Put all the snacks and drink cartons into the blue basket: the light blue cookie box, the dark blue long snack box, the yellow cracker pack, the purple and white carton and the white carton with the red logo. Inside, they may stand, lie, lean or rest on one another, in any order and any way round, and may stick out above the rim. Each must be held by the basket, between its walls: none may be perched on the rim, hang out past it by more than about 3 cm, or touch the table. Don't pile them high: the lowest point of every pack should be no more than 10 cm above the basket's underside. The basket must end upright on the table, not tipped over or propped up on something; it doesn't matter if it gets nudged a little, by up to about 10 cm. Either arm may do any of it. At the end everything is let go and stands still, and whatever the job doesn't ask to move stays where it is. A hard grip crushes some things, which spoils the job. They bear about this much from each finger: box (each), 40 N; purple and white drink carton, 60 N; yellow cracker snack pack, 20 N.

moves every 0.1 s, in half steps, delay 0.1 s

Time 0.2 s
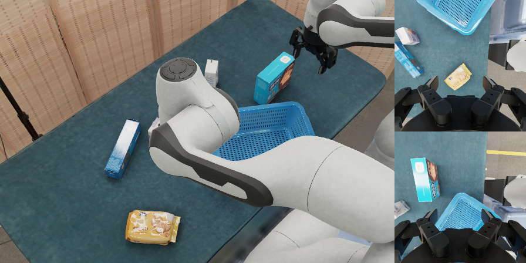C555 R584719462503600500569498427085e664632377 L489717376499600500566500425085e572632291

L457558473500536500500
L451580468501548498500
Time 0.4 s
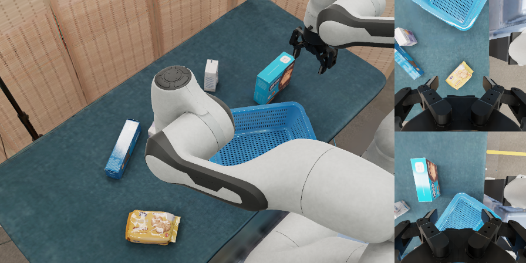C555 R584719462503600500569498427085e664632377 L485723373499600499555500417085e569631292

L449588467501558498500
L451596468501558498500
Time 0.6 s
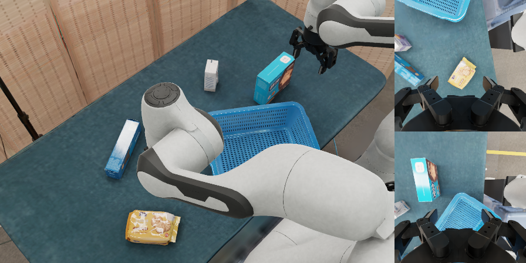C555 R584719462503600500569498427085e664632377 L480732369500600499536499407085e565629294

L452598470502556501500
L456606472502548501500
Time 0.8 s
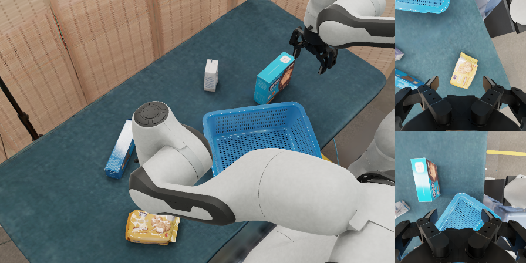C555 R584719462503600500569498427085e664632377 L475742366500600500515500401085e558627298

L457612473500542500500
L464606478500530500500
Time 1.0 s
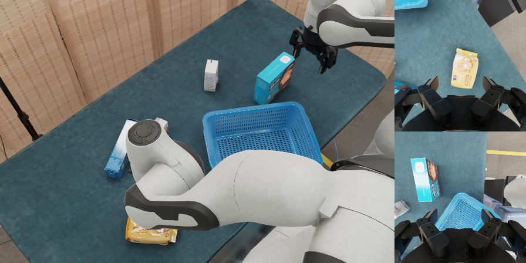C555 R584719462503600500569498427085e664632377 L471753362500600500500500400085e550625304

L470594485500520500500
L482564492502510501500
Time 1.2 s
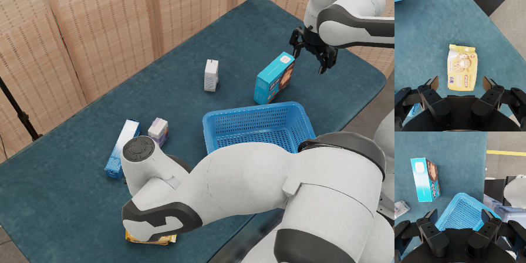C555 R584719462503600500569498427085e664632377 L468763361500600499492499400085e542625312

L489542495
L495514502
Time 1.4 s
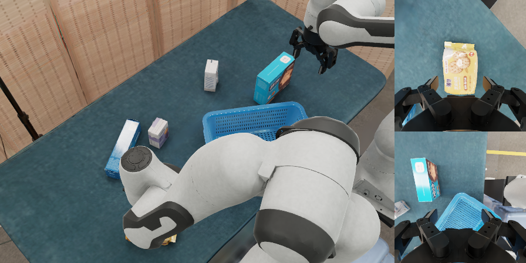C555 R584719462503600500569498427085e664632377 L467768360500600500491500400085e538625316

hold
hold
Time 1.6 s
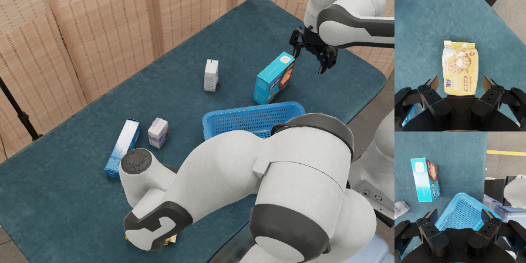C555 R584719462503600500569498427085e664632377 L466769360500600500491500400085e537625317

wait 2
L500512500
L498522499
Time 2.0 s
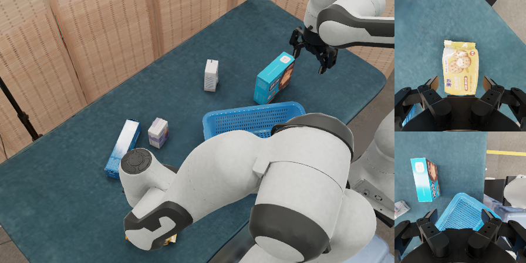C555 R584719462503600500569498427085e664632377 L467769360500600500491500400085e536625318

L497550501
L497568503
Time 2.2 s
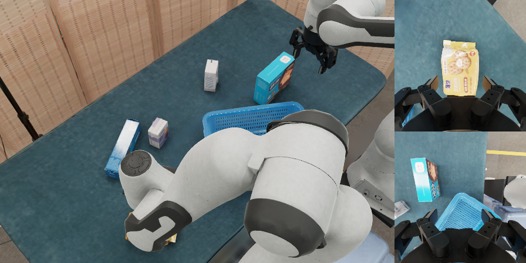C555 R584719462503600500569498427085e664632377 L466773360500600500491500400085e533626322

L497572503
L497560503
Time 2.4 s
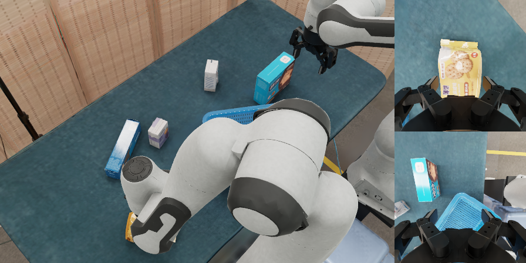C555 R584719462503600500569498427085e664632377 L466781359500600500491500400085e528628330

L498536504
L499522502
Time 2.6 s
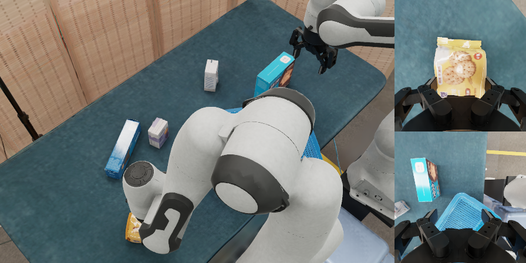C555 R584719462503600500569498427085e664632377 L466785360500600500491500400085e525630336

L498508499500502500487
L499502502500502500487
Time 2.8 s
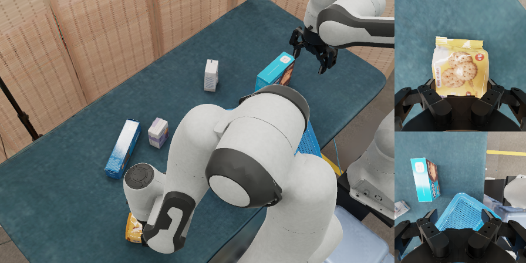C555 R584719462503600500569498427085e664632377 L466786360500600500490500400082e524630337

L499500502500500500490
hold
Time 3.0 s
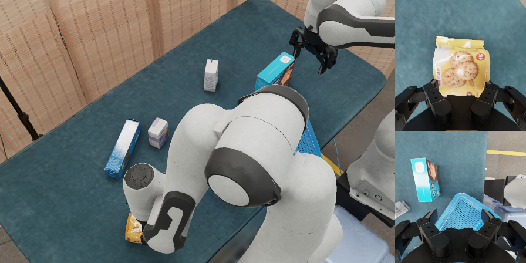C555 R584719462503600500569498427085e664632377 L466786360500600500490500400072e524630338

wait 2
R496506509 L503488503
R493510521 L508478506
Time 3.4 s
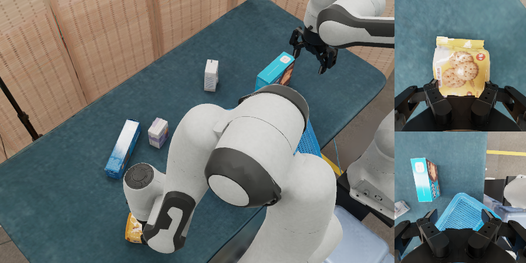C555 R584719462503600500569498427085e663631377 L466786360500600500490500400072e524630337

R484526547 L521448518
R477536568500496500500 L533428525
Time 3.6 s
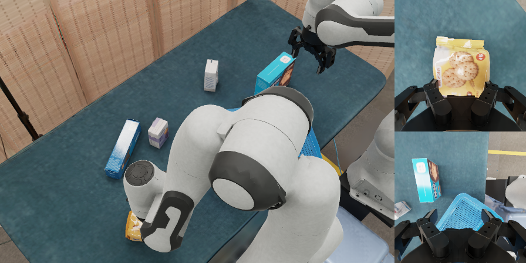C555 R583720464503600500569498427085e661630379 L467783361500600500490500400072e527629334

R468556589499494502500 L548408541500496500500
R464568598499494502500 L558402547
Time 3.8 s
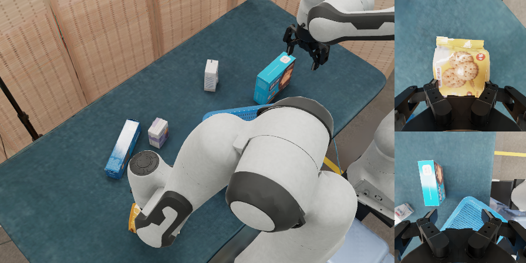C555 R579726474502600500570498429085e653626389 L472773366500600500491500400072e535625321

R466580598501494503500 L571412562498494499500
R466584592501494503500 L577422569498492499500
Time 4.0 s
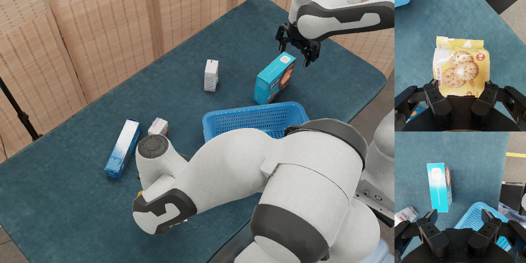C555 R576735485501600500572499430085e645624399 L479763372500600500493500400072e542625311

R474576569 L585444576498492499500
R480568557 L589452581501490498500
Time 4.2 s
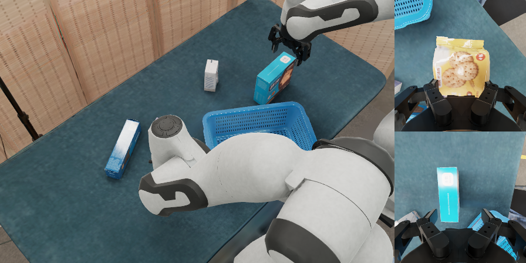C555 R573744492501600500573500431085e637624408 L487756380500600500496500400072e547625306

R485544535 L594472585501490498500
R490528522499498502500 L593482587500490500500
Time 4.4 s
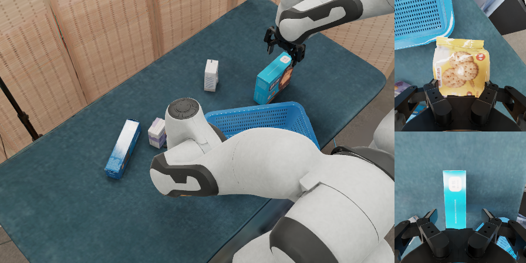C555 R571749496501600500573500431085e632625414 L497753389500600500500500400072e549625306

R496508509 L595496587500488500500
R500502504 L592500588500488500500
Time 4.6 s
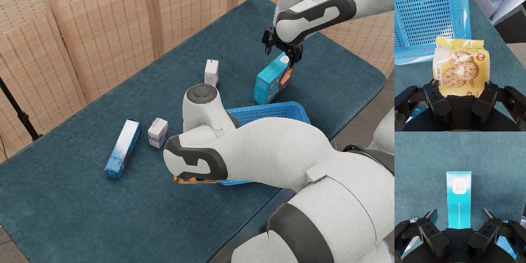C555 R571750497500600500573500432085e631626416 L507752398500600500504500400072e549624309

L592506588500488500500
L594508589500488500500
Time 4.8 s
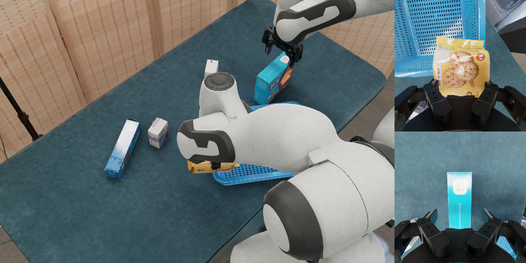C555 R571750498500600500573500432085e631626416 L516752407499600500508500400072e548624314

L594510589501490498500
L590510589501492498500
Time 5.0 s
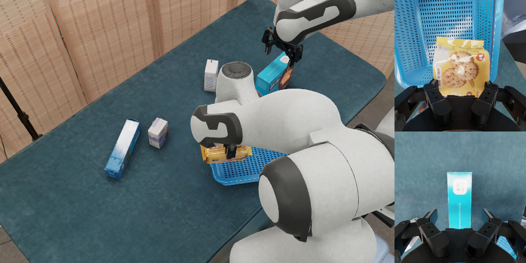C555 R571750497500600500573500432085e631626416 L527754416500600500512500401072e548624321

L576510577500494500500
L565510566500496500500
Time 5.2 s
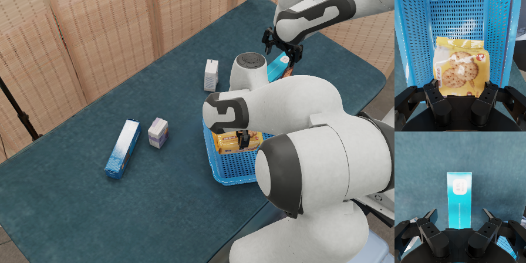C555 R571750498500600500573500432085e631626416 L536755425500600500514500401072e548625328

L541506542
L524502526
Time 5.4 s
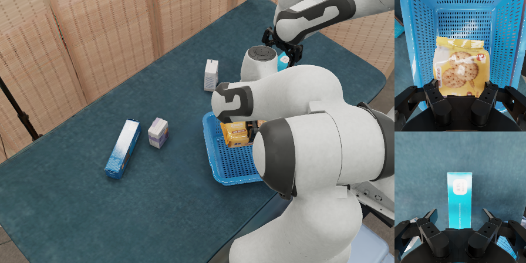C555 R571750498500600500573500432085e631626416 L541756430500600500515500401072e548625333

L507500510
hold
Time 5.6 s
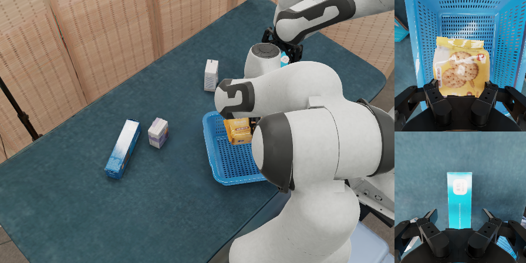C555 R571750498500600500573500432085e631626416 L542756431500600500515500401072e548626334

hold
hold
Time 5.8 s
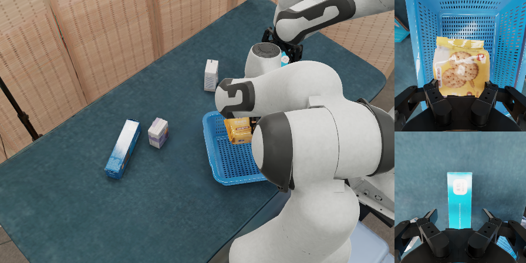C555 R571750498500600500573500432085e631626416 L542756431500600500515500401072e548626334

R499510497 L500512500
R499520497 L500524500
R499544497 L501554503
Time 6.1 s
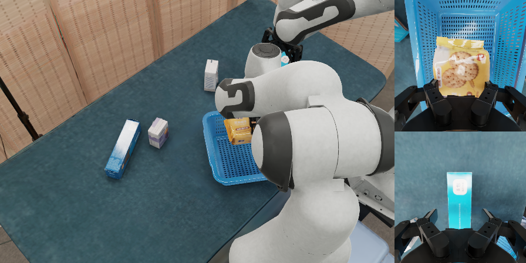C555 R571752497500600500573500432085e630626417 L542758431500600500515500401072e547626336

R498558499 L501576503
R498560499 L499592502
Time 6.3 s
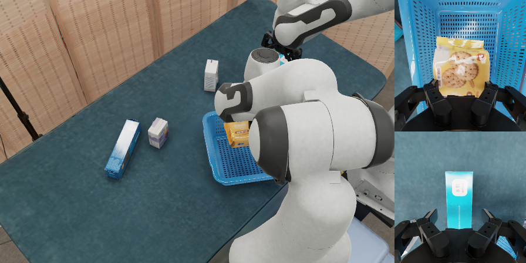C555 R571758497500600499573500432085e627627420 L542765431500600500515500401072e546628342

R496550498 L499592502
R496528498 L497572503
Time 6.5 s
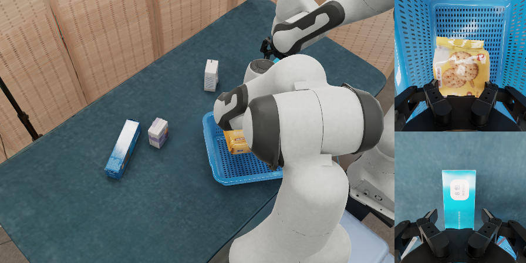C555 R571764498500600500573500432085e625628423 L542775431500600500515500401072e545631349

R499518497 L499558502
R498506499500500500464 L498534504
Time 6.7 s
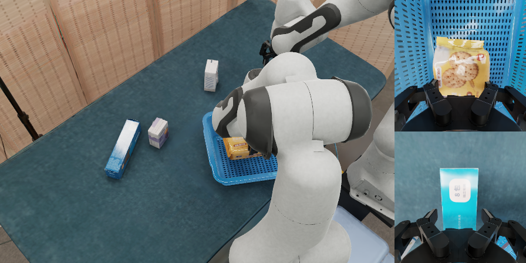C555 R571766497500600500573500432085e624629424 L542782431500600500515500401072e543633355

R499502497500500500464 L499522502
R498498499500500500467 L499508502500500500513
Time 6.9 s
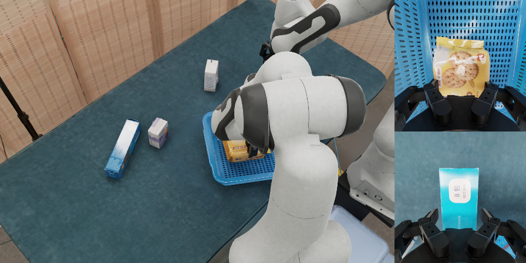C555 R571766497500600500573500432072e623629424 L542784431500600500515500401072e543634357

R498498499500500500477 L499502502500500500513
R499498497500500500486 L499500502500500500510
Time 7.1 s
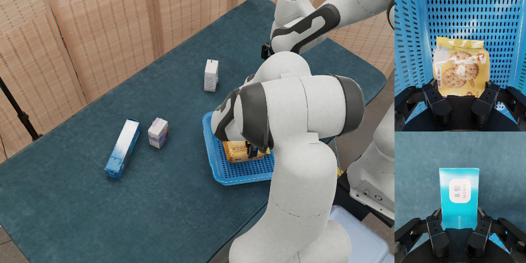C555 R571766498500600500573500432053e623629424 L542785431500600500515500401084e543635357

hold
hold
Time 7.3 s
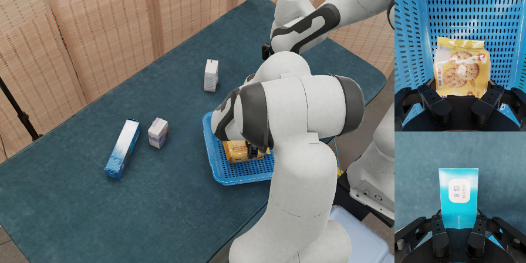C555 R571766498500600500573500432049e623629424 L542785431500600500515500401085e543635357

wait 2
R501488498 L500486500
R500476500 L500472500
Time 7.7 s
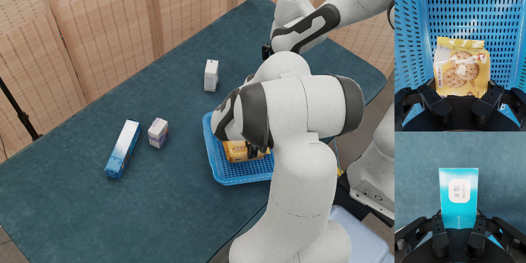C555 R571766497500600499573499432049e624628423 L542784431500600500515500401085e543634357

R499442502 L491434500
R501416503 L482406501
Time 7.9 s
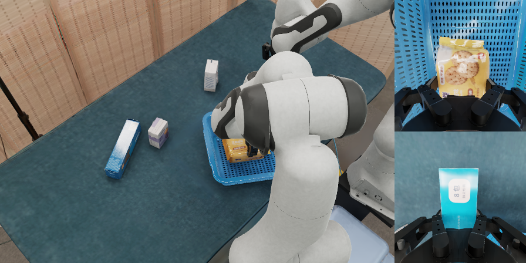C555 R571762497500600499573500432049e626627421 L541779432500600500515500401085e544632352

R502390490 L446396503500490500500
R506380476501498498500 L421406507498480499500
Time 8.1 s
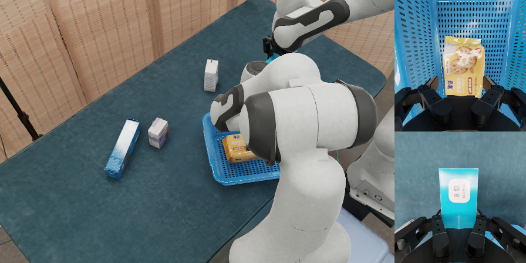C555 R571751496500600499573500432049e631626415 L537767432500600500518500402085e544629345

R508390447501486498500 L394446513498466499500
R509404425500478500500 L385474518498456499500
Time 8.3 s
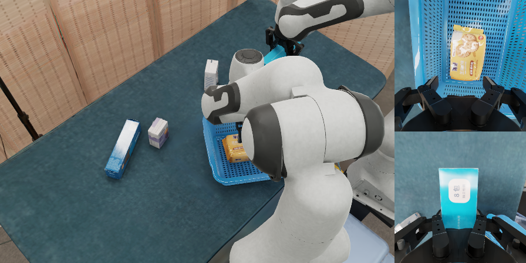C555 R571738491500600500576500435049e638624407 L526760433500600500530500405085e543628341

R511438404500468500500 L385498518500450500488
R511456400502460501500 L386506520500448500488
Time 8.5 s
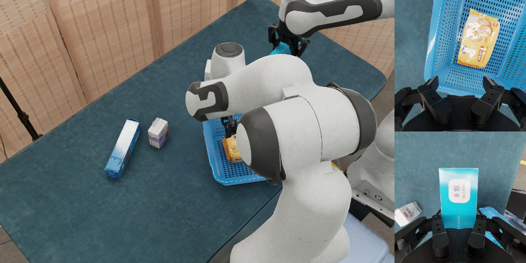C555 R572731481500600499583499445049e646624398 L513760435500600500548500412082e540629343

R513476396502454501500 L386506520500448500491
R512484398500450500500 L387506518500448500500
